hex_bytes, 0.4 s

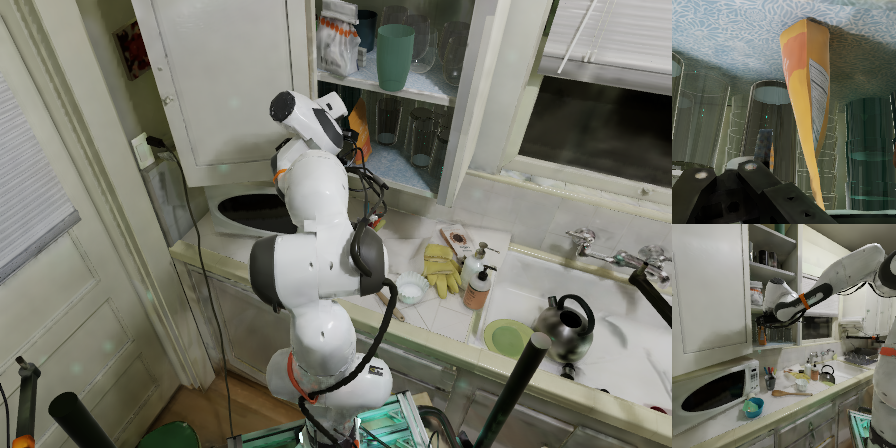R 16 686 1101, 39 63 67, -89 8 44, 71. Camera 1193, 0 68 73, 100 0 0

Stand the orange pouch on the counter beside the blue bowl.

7FF8018077F68107ED349
